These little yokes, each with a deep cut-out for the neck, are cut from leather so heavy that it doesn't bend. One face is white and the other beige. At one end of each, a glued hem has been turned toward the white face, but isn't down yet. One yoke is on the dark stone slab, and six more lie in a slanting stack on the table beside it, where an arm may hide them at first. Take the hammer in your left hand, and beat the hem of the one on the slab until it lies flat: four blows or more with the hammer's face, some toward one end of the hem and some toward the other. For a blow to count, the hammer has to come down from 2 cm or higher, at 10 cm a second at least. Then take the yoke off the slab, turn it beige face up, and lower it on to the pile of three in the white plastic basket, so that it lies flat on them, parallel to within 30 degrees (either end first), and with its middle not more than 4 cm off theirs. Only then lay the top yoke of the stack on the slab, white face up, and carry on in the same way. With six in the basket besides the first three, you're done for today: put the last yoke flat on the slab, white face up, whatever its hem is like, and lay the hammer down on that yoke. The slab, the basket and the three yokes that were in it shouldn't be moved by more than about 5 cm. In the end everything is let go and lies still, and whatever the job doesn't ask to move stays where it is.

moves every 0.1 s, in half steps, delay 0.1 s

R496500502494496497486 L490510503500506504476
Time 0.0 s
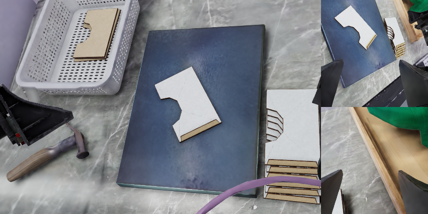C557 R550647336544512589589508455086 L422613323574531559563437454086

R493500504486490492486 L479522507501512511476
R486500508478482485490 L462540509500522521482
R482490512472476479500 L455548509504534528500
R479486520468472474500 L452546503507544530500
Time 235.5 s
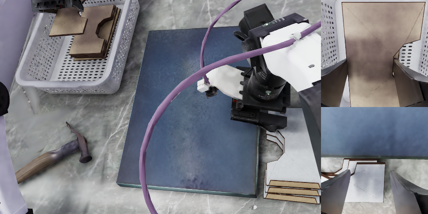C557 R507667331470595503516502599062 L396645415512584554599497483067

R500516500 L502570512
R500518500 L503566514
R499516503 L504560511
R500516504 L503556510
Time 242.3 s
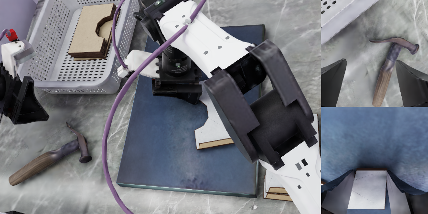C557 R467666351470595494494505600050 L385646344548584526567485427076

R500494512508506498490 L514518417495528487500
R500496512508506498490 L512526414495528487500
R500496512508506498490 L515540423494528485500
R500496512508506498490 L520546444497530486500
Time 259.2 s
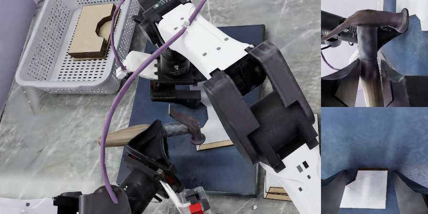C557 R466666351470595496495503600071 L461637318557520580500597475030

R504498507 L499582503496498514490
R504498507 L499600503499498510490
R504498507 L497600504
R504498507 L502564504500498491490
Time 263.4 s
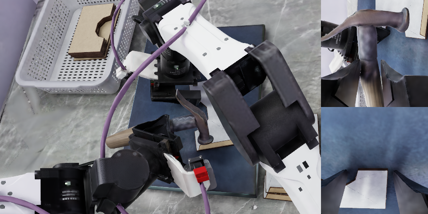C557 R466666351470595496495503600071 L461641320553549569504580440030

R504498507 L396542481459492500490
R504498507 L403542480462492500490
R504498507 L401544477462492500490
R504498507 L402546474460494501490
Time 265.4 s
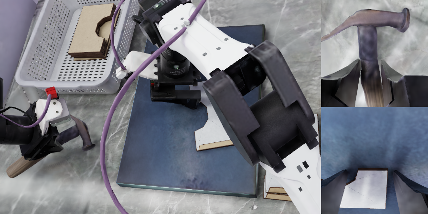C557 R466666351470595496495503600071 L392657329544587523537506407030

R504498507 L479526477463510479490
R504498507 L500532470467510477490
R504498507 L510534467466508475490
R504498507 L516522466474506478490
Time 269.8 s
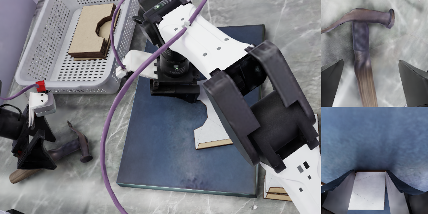C557 R466666352469595499496500600048 L386660328557582496536470412085

R503434496507512530490 L543434524479486475500
R504416495510516543490 L567430534475482470500
R509402495512518548490 L584432541476480468500
R502398504513516545490 L578446535483482473500
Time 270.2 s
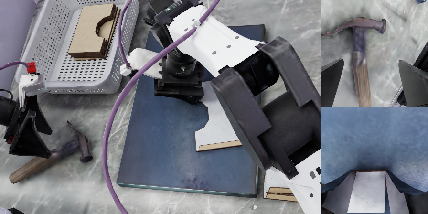C557 R468665350458591501500499600048 L392653329566574488538454420085

R500386512517518548490 L582448533480480472500
R498378517522518552490 L583448539480478472500
R498386513519516547490 L576452543487480475500
R501376515521516550490 L581450545486480474500
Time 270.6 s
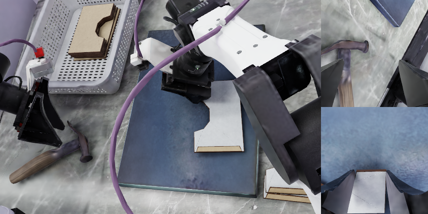C557 R470659349444583507508497600048 L403648331574565483538439431085

R499370519524516553490 L586446544485478472500
R498384513521514548490 L577450545488482474500
R500378512522514549490 L582448546486480471500
R500370516525514555490 L586446549485480469500
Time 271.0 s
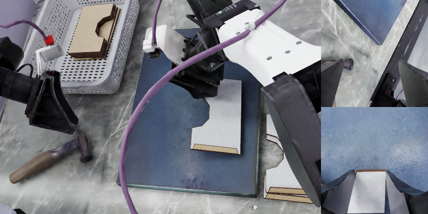C557 R471652349432571516516494598048 L412643332581556481537427443085

R500380512522512549490 L577450549489482472500
R503374514523514551490 L584450554491480471500
R501366515525514555490 L590448556490480469500
R501378511524510548490 L581452556495482471500
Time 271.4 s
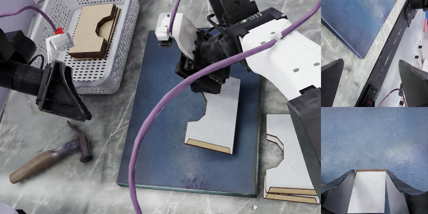C557 R473646349421557525525493597048 L422638334587545482535416458085

R506370511525512550490 L585450556493482467500
R505362513528512551490 L591448558493480465500
R505372509525510546490 L581452552494482469500
R507366510527510549490 L585446547493482467500
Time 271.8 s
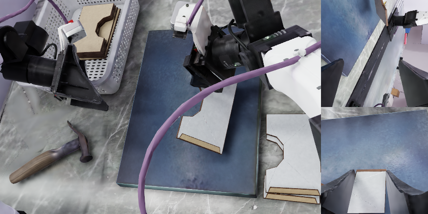C557 R474639349415541533534494594048 L433636338592535485530408474085

R510360510529512553490 L590430551496482463500
R510372506526510547490 L579426548503484464500
R515364506529512548490 L587414551504486461500
R515354506531512549490 L594408551500484459500
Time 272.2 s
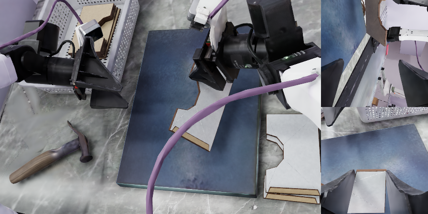C557 R476632350412523540541497591048 L443635341596526491525404490085

R515364503530510543490 L584408545504488461500
R519360501532512546490 L594404540502486458500
R520358503532514546490 L599406535499484457500
R520368498530512543490 L591416530501484461500
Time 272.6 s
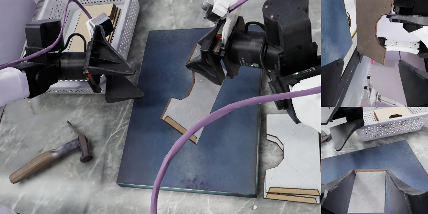C557 R477625349411505546546500589048 L452630344599516495516401500085

R523366501530514543490 L587432521501482463500
R526370502529516541490 L577440513502482467500
R527382504526516538490 L563440507511484469500
R528394505523518533490 L548438508517486473500
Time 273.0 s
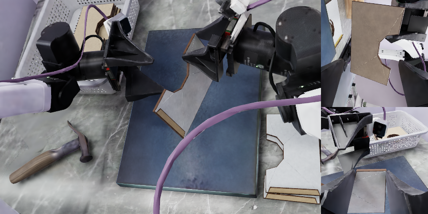C557 R478616348413489548548502588048 L462630344600508499508401513085

R526406506520516528490 L531440511521488475500
R525424509516516521490 L524446507523490480500
R522436511513514516490 L523454501523492483500
R522442511512512514490 L526458497524494485500
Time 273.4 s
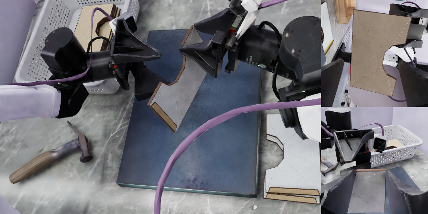C557 R478611348415480549550501587048 L465627345600503503503401515085

R520448512509512513490 L527458495525496487500
R520450512508512511490 L523458497525496487500
R517456511507512510490 L518460499525496487500
R513464507507508505490 L513458502525496487500
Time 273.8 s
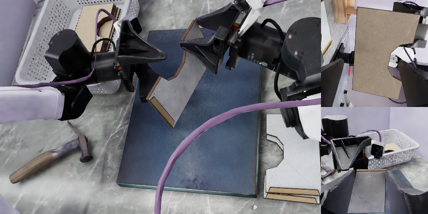C557 R480608349418477552553503585048 L468627343600503502503401515085

R507466501509504504490 L511458503525496487500
R504472498508500502490 L510458501525496487500
R499480498507500501490 L510458501525498487500
R497488499 L510458501525498487500
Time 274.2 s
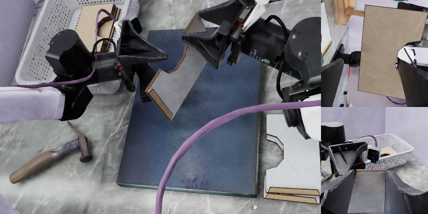C557 R481605349419474553555502584048 L468627344600503503503401515085

R498492501 L507460501525498487500
R498494501 L505462502523498488500
L502466504519498489500
L501472502516500491500
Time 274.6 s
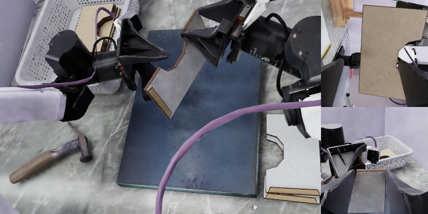C557 R481604350419473553555501584048 L469625343600500504500400509085

R497504499 L501478502511500494500
R497504499 L501482502507500496500
R497504499 L501488502
R497504499 L501490502
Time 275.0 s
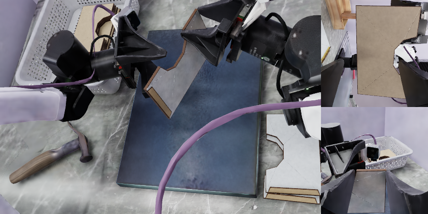C557 R481604350419473553555500584048 L469624343600498504498400505085

R497504499 L501492502
R498504501 L500494500
L500496500
hold
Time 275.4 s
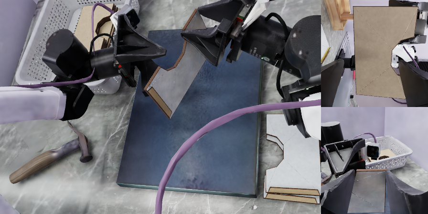C557 R481604350419473553555500584048 L469623344600497504497400504085

hold
hold
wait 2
L506504499495500491500
L514506497489502481500
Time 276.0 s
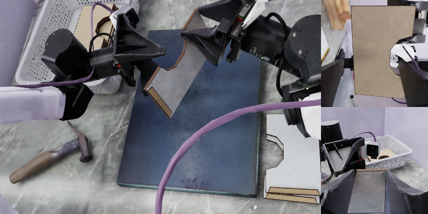C557 R481604350419474553555500584048 L469622344600497504497400504085

L519506492492502481500
L520518491492502489500
L518514490493500495500
L516508491
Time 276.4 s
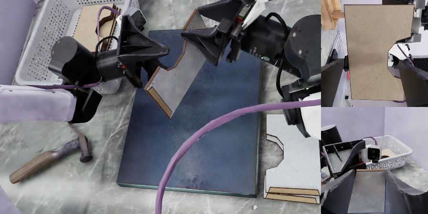C557 R481604350419474553555500584048 L472620342599489502489401507085

L511516496
L511518499
L512518498
L512518498
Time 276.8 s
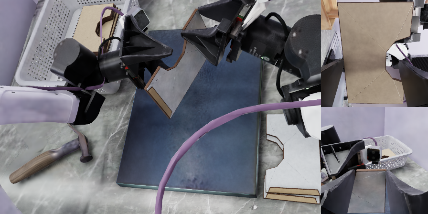C557 R481604350419473553555500584048 L474620341599488502488401507085

L515518494
L519518489
L518518488
R499504498 L515518490
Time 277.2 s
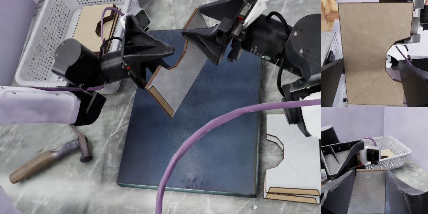C557 R482604350420473553555500583048 L475620341599488503488401507085

R499504498 L511518492
L508518493
L508518493
L508518493
L506518494
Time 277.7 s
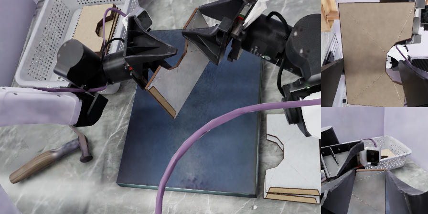C557 R482604350420473553555500583048 L476620340599488503488401507085

L504518495
L501518497
L500518500
L500518500
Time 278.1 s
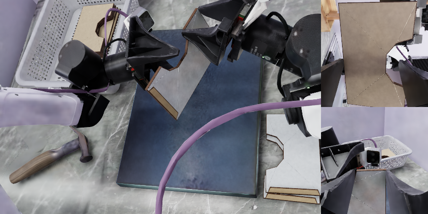C557 R481604350419474553555500584048 L477620340599488503488401507085

L498516501
L493508504
L492502507
L492498507
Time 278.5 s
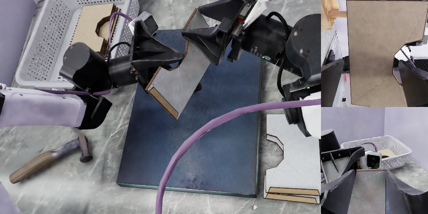C557 R481604350419474553555500584048 L478622339599489502489401509085

L494496506
L495496503
L495496503
L496496502
L496496502
L497496499
L499496498
